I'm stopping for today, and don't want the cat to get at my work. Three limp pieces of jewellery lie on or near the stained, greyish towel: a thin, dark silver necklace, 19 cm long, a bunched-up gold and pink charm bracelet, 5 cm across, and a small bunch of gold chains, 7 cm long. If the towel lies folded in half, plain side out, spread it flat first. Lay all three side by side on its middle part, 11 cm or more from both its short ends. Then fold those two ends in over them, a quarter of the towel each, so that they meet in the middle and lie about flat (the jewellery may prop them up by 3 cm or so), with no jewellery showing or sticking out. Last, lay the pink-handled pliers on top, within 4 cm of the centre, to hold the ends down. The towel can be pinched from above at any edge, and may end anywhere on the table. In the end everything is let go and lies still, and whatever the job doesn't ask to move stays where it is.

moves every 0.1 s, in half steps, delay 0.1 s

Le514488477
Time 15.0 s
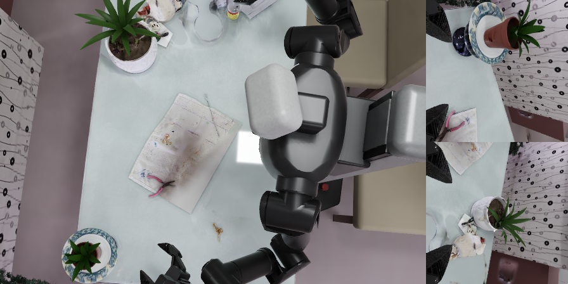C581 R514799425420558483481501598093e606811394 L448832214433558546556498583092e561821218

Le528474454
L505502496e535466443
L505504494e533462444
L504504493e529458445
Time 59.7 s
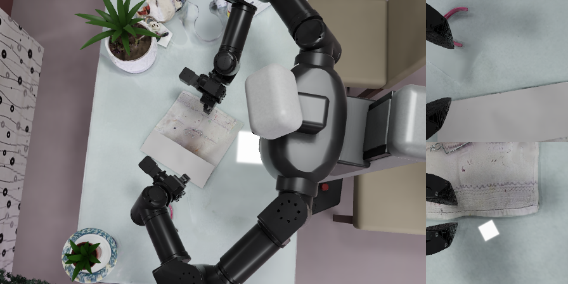C581 R502885350499600499555501584018e540784420 L468870263500600501572500569076e494770204

R500500500500500500492 L481506376500514500500
R502500501500500500492 L483504390500512500500
R501500502500500500492 L487504402500512500500
L493502431500508500500
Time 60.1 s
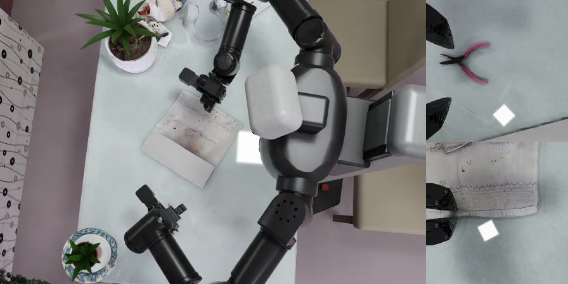C581 R501884349499600499554502584009e539784420 L463872239500600501579499561076e503768193

L499500454500504500500
L497500482
L498500494
hold
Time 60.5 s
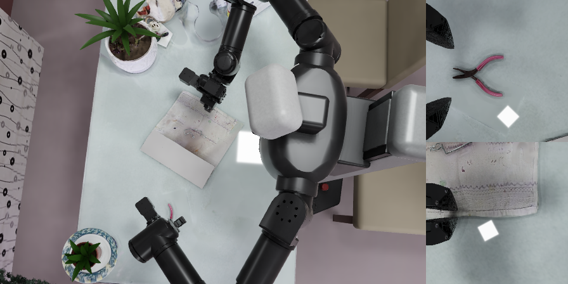C581 R502885349499600499554502584009e539783420 L463872231501600500581499559076e507766189

hold
R498478499 L496516507501502502464
R496454495 L495534512501504502464
R487430483 L502546512499504498471
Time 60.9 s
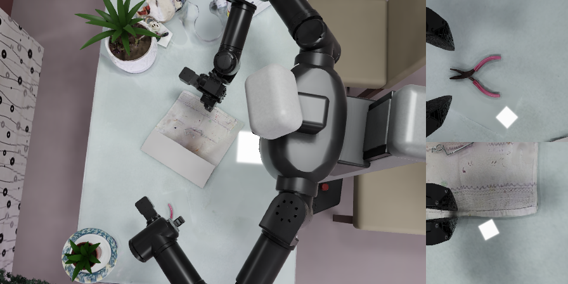C581 R502882350500600499554501584009e539783420 L462874232499600501582500558062e506767189

R482420476 L505546509499504498487
R475418466 L502540506
R471422459 L505536503
R465430448e442468474 L502524501
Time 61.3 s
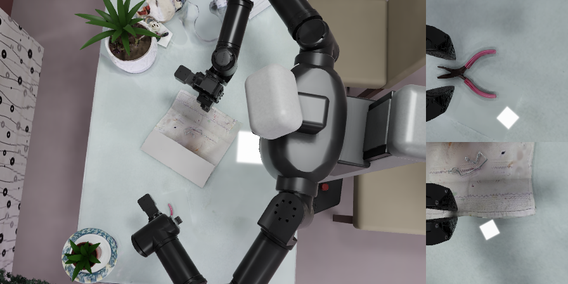C581 R499867345500600499555501584009e535779420 L462882234500600501583500556041e505770192

R462438443e433462466 L504514499
R456456438 L500506500500500500460
R452472433 L502504499500500500460
R454500431e435488436 L500502500500500500469
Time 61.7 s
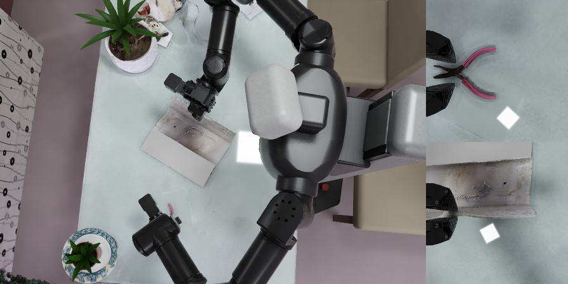C581 R491857333499600499554501584009e523774412 L462885234500600501583500556024e504771192

R452520431e439490431 L502502501500500500485
R458542444 L502502501500500500487
R465554448 L502502501500500500488
R476568457 L502502501500500500488
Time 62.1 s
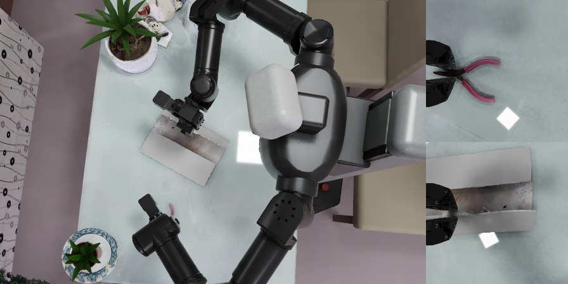C581 R482862320498600499554502584009e513775399 L462885234500600501583500556013e504771192

R478574463
R485568473 L502488501
R490560480 L502474501
R496534489500500500519 L497450497
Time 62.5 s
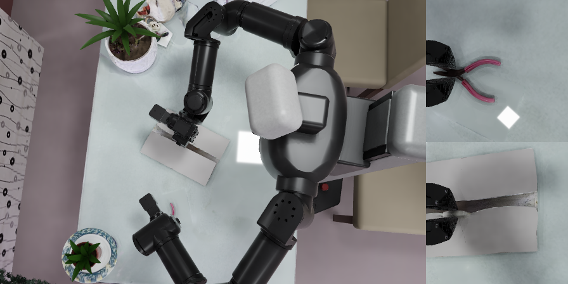C581 R478875313498600499554502584009e510781390 L463884234501600501583499556013e504771192

R503512497500500500519 L489434499
R501502498500500500516 L487442500
R501500498500500500507 L490454501
L495474497
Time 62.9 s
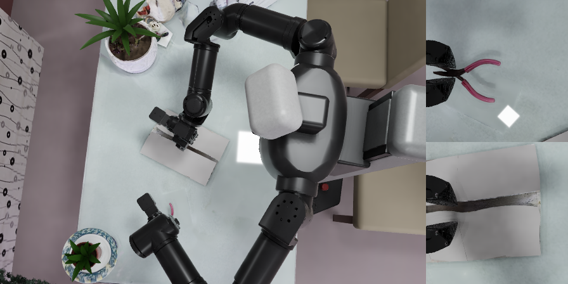C581 R477878313498600499554502584024e510783388 L463874234501600501583499556013e505767190

L493488498
L495496497
L496496499
L496496499
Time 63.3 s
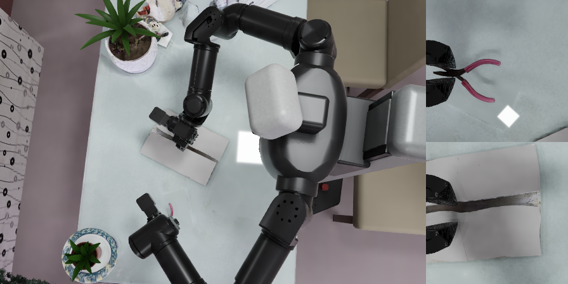C581 R477878312498600499554502584025e510783388 L463872234500600501583499556013e506766190

L496496499
hold
hold
hold
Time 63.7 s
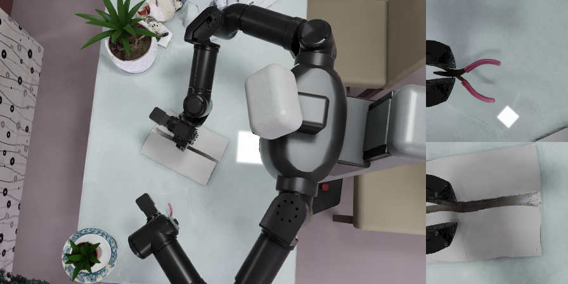C581 R477878312498600499554502584025e510782388 L462871234500600501583500556013e506766190

hold
R500476500 L504500520500508500490
R500454500500498500500 L507500542500516500490
R504426513500496500515 L513498584500530500490
R510412526500496500515 L518498607499538498490
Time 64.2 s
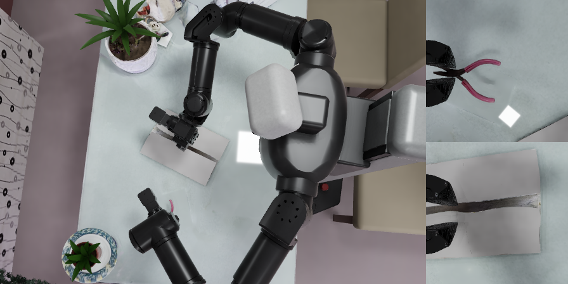C581 R479872313499600499553501585027e510780390 L463871239500600500587500550013e503767193

R530430558499496502511 L520496628502544499490
R549452583499496502505 L521496630500546500490
R565474603 L525496628500548500490
R567480603500496500500e569454596 L523498631500548500490
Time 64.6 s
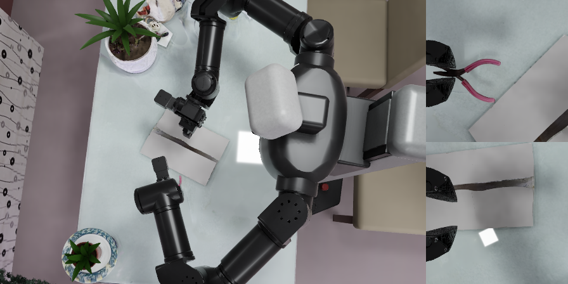C581 R486860326499600499551502586038e516773405 L466870263500600500598500522013e492769206

R570484604500494500500e578450591 L524498626499546498490e442482605
R566484607 L525496628499546498490e448472612
R561486596500498500500 L516496621499546502490
R555488586500498500500 L520498621501546502490
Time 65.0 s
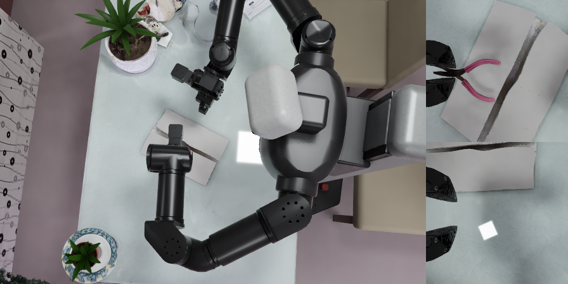C581 R500856347499600499548502588038e533765422 L471869290500600501599500489013e482767226

R538490562 L517524583500532500490
R525494540500500500500 L508548548498518501490
R512496517 L505556511496506499490
R502498508e501486502 L509548503
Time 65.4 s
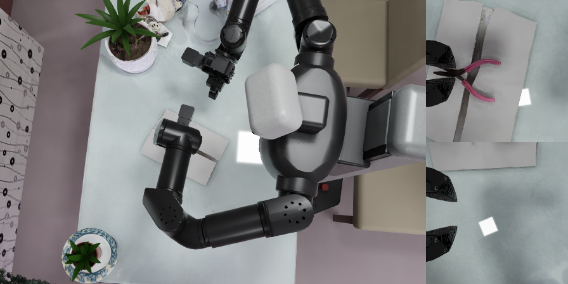C581 R507855358499600499547502588038e547761430 L472874305499600501595501470013e478766241

Re494486500 L506530498
L506516500
L506510500499502498522e498494507
L506508500499502498522e497494505
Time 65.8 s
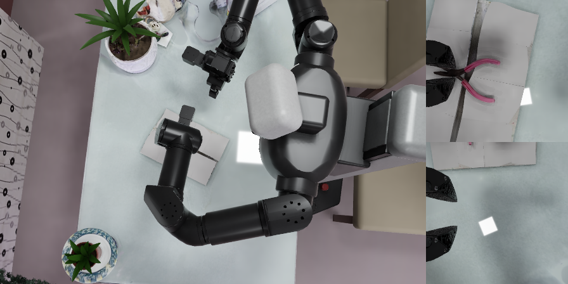C581 R508855358498600499547502588038e547759431 L473878305500600500595500470014e479768243

L501504498500500500518
L500502500500500500508
hold
L504502499
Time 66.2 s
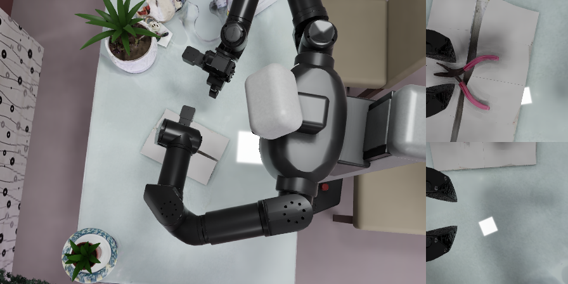C581 R508855358499600499547502588038e547759431 L473879305500600500595500469033e478768244

hold
hold
hold
hold
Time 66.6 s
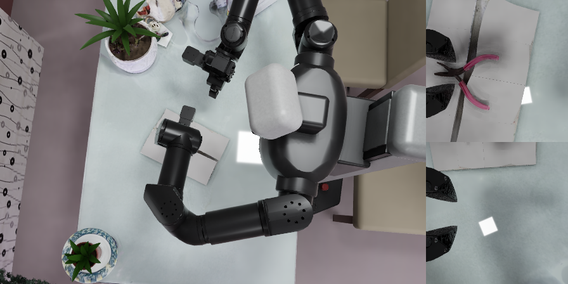C581 R507855358498600499547502588038e547759431 L473879305500600500595500469034e478768244

hold
hold
hold
hold
L500476500
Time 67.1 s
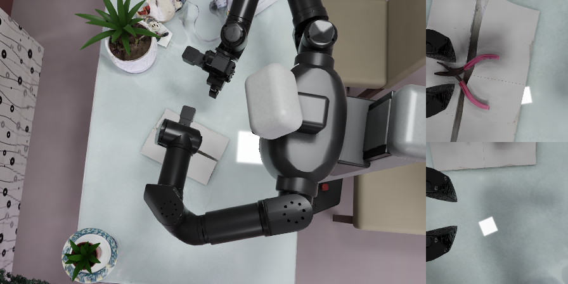C581 R508855358498600499547502588038e547759431 L473879305500600500595500469034e478767243

L500454500
L488422493
L485404484
L472412450501472504506
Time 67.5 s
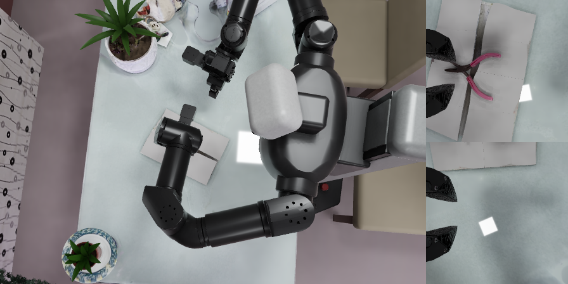C581 R508855358498600499547502588038e547759431 L474869303501600500595498469034e478763240

L463428419501444504506
L461452405502438501505
L462466409504442499500e524496415
L472478429502456499500e517476440
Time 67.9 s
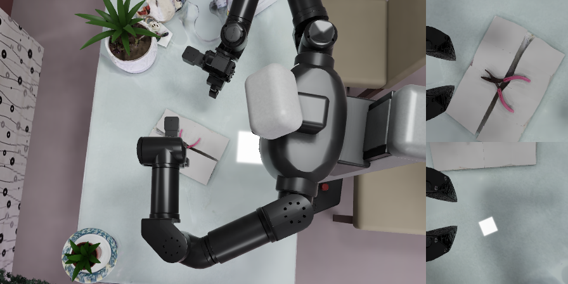C581 R508855358498600499547502588038e547759431 L469856287501600500600499503039e481762226

L468482445499470502500
L484490474501486502500
L488494489
L496496499
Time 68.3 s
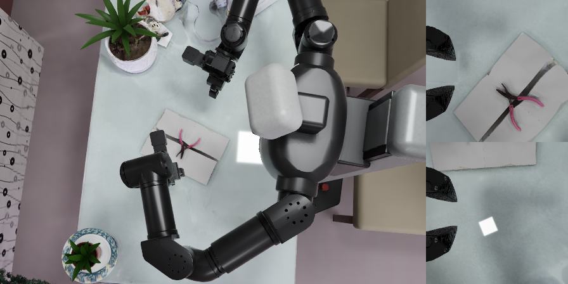C581 R508855358498600499547502588038e547759431 L465854278500600500598500521040e483760218

L496496501
L496496501
L496496499
L496498499
hold
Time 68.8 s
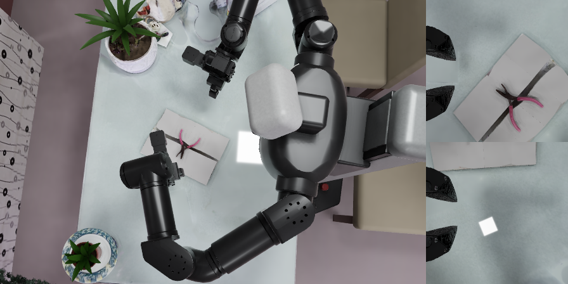C581 R508855358498600499547502588038e547759431 L465854278500600501598500521040e483760218

hold
hold
hold
hold
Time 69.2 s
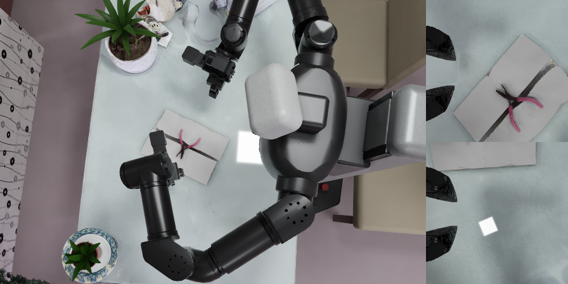C581 R508855358498600499547502588038e547759431 L465854278500600501598500521040e483759217

hold
hold
hold
hold
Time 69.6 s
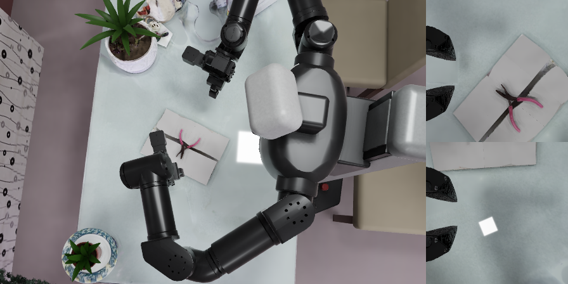C581 R508855358498600499547502588038e547759431 L465854278500600501598500521040e483759217

hold
hold
hold
hold
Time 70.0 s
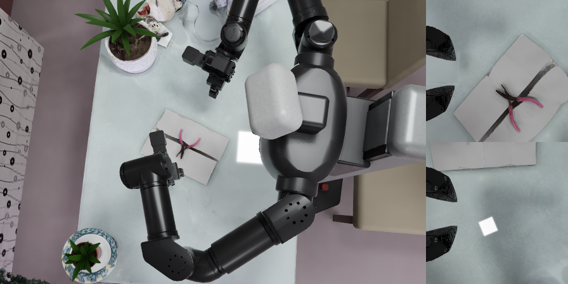C581 R508855358498600499547502588038e547759431 L465854278500600501598500521040e483759217

done
